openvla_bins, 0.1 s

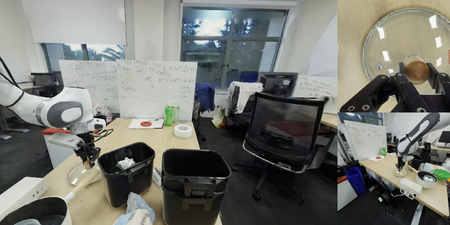R -364 231 611, -5 95 31, -95 -13 28, 36. Camera 474, 4 -95 -31

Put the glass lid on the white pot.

126 119 123 128 128 128 0
